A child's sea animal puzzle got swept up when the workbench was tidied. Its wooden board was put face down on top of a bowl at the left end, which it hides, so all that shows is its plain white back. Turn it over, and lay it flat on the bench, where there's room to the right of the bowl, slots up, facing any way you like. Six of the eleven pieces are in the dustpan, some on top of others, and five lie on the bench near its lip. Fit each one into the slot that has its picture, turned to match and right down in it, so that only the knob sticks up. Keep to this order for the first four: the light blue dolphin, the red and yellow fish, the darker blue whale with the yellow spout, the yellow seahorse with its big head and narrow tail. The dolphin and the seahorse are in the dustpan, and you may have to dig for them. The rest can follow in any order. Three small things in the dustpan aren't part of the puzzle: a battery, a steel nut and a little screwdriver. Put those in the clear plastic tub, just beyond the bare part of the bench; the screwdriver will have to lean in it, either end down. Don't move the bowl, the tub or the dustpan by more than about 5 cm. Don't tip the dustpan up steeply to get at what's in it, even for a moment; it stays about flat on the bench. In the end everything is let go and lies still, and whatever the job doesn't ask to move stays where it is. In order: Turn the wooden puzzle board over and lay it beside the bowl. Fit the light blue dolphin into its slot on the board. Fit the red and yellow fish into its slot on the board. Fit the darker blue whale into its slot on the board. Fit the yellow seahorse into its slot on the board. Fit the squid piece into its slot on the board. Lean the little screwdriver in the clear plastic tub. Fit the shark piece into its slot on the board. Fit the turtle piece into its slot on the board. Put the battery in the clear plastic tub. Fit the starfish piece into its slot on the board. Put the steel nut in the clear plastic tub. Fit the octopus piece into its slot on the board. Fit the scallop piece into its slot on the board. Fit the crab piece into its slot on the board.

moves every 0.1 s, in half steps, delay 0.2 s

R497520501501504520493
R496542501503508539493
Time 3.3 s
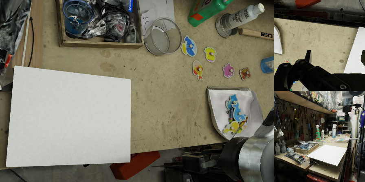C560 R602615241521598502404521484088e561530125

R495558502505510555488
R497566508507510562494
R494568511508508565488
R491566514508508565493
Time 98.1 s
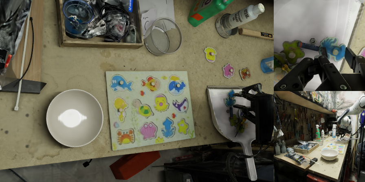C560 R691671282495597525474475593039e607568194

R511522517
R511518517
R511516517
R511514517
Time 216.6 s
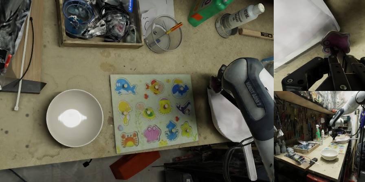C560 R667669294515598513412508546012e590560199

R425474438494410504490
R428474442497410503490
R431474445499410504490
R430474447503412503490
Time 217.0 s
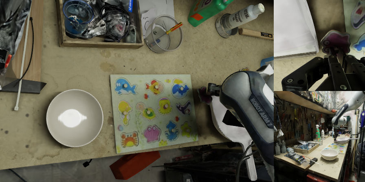C560 R653668284505599512400505500012e588550190

R429474449504412506490
R429474450507412505490
R429474450509412505490
R425474449511414506490
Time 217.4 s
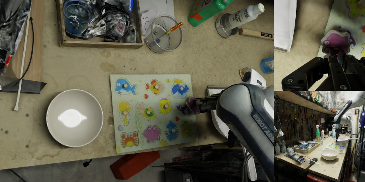C560 R641668275496599512411502454011e586544182

R425472449512414507490
R422474446514416507490
R418474444516416508490
R415476441519420507490
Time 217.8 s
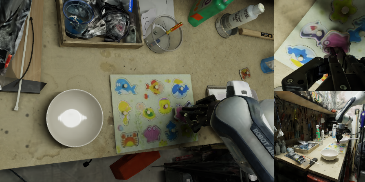C560 R627668267486598512441502419011e582539176

R413478440519422505490
R423486448518436504490
R433492456516446504490
R460502477514464503490
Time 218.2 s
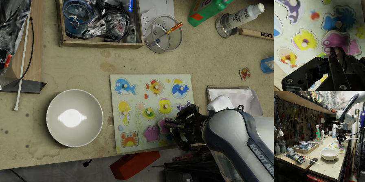C560 R612670256477597512478507403011e577535170

R483510494513476500490
R502502511511488500490
R513494522509494499490
R519486530507500498490
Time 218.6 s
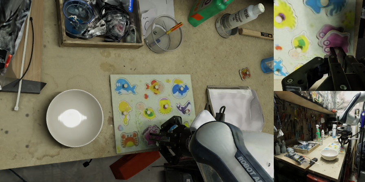C560 R605673249473596511495510401011e574533168

R519482535507502498490
R519482535507502498490
R519482535507502498490
R516482531506502500490
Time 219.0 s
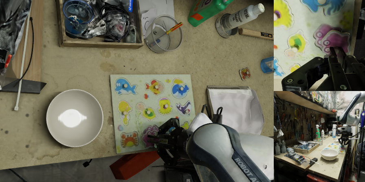C560 R605674249474596511496510401011e574533167

R514486524
R509494516
R502500507
R497504501
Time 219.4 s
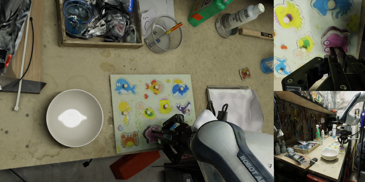C560 R607671253475596514495514401011e574533167

R496506501
R496504499
hold
hold
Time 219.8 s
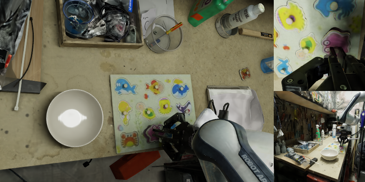C560 R607672253474596514495514401011e574533168

hold
hold
hold
R501504498
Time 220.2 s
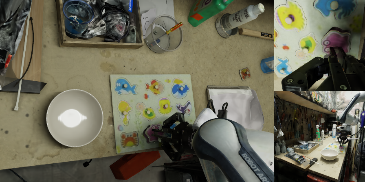C560 R607672253474595514495513401011e575534168

R500510500
R500514500
R500516500
R502514501
R503512503
R505508504
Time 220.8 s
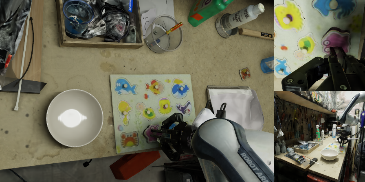C560 R606673253473595513495512401011e575534169

R505506504
R507506505
R507504505
R505504504
R503504503
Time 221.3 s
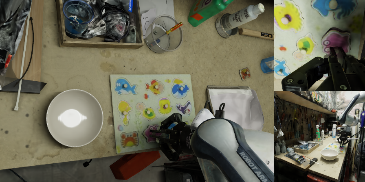C560 R606674253473595513495513401011e576534169

hold
hold
hold
hold
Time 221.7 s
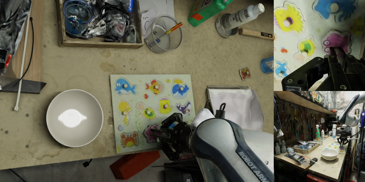C560 R607674253474595514495513401011e576534169

hold
R496502499503500499490
R496506499
R494506493
R492506486
R490506481
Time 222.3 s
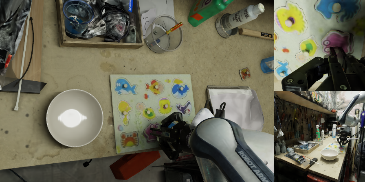C560 R607674254474595515495515401011e576534170

R487506476
R487506472
R484506469
R483504466
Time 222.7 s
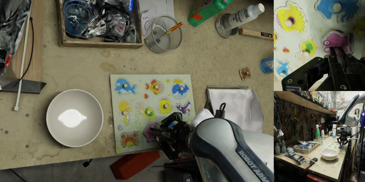C560 R607674254474595516495515401011e576534169

R483504466
R483504466
R484504469
R485504471498500499521
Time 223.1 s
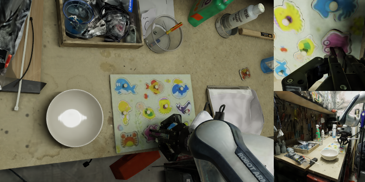C560 R606675253474595516495515401011e575534169

R487504472498500499521
R486500474498498499521
R490494479498498499512
R494476483
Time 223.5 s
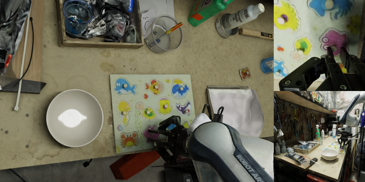C560 R605676251473595516495515401031e575534168

R494460483
R509442493
R525430501499500497500
R566434522500498489500
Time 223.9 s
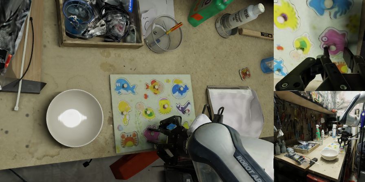C560 R605673251474595517495516401033e574533168

R604446542498496482500
R629466556496494475512
R640482566495492473512
R648498573496492469509
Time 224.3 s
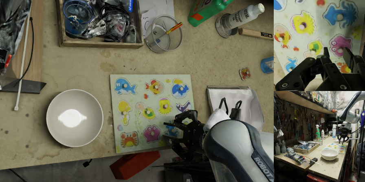C560 R617664257482596519500520402035e574533167

R651508581498492465500
R652514586499492461500
R652514590499490457500
R652514590499490455500
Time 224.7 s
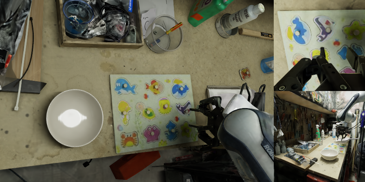C560 R639662268498598520509520402044e582537173

R652512590499490455500
R654512591498490454500
R656510591498492452500
R658512592498492452500
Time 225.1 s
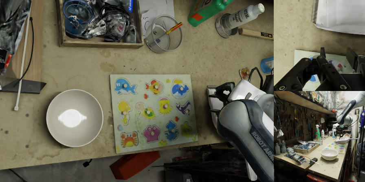C560 R661663280519596521521517404044e589545182

R659512595498492454500
R661514595495492456500
R663514596497494456500
R661516595498496459500
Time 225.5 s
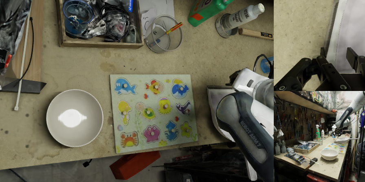C560 R682664291539589522531511405044e595557192

R659520595497496461500
R640522583499498468500
R622524573497500473500
R595530554497500480500
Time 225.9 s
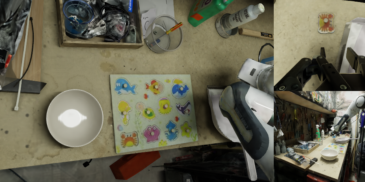C560 R702665303552582524536504407044e601573201

R577530539497500484500
R560528522498502489500
R548524509496502492500
R540518502496504494500
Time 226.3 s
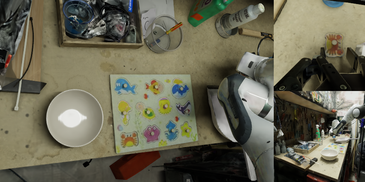C560 R711671310558578525537502407044e605588206

R533514497497504497500
R529512498
R527514495
R525514494
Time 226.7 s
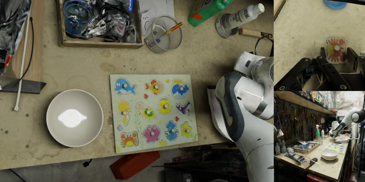C560 R714673312559577524537501407044e607595207

R524514494
R522510493
R519508494
R518504492
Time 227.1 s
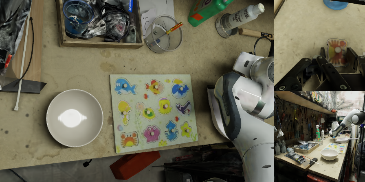C560 R715675312559577524537501407044e608598207

R516502491
R516502491
R514502490
R514502492
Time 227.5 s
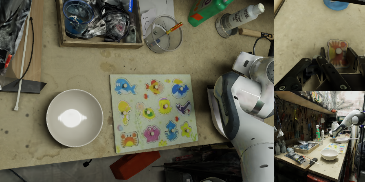C560 R716675312559577524537500407044e608600207

R510502495
R505502498
hold
hold
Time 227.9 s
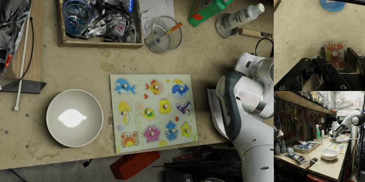C560 R718676311559577523536500407044e609601206

hold
hold
hold
hold
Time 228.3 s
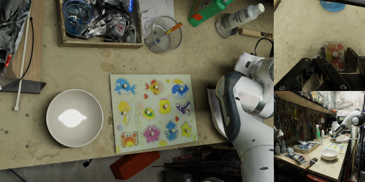C560 R718676311559577523536500407044e609602206

R498498499500500500460
R498498499500500500460
R498498499500500500460
R498498499500500500469
R498498499500500500478
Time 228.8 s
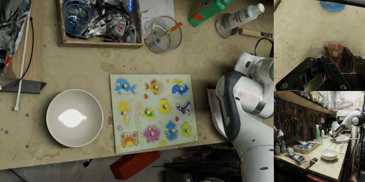C560 R718676311559577523536500407022e609602206

R498498499500500500488
R498498499500500500489
R498498499500500500489
R498498499500500500489
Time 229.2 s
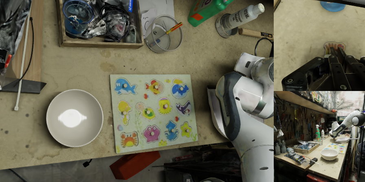C560 R718676312560577523536500407011e609601206

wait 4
R497482497
R493464495
R468448482506510507490
R441438470512518515490
R404444448519534528490
R374454430523546541490
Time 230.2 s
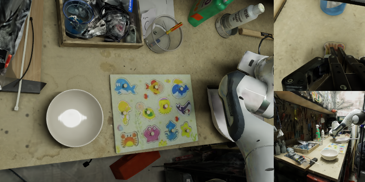C560 R714669311559578523531505405011e606591205

R358468418529556549490
R349478413531562556490
R353486412530570558490
R360490412529574560490
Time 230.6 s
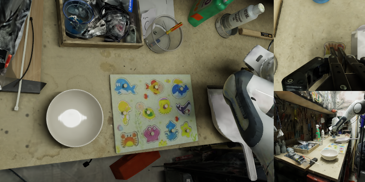C560 R697663304547586521502523403011e600572201

R366492417525578560490
R371492421521580559490
R379490428517582557490
R384488432515584557490
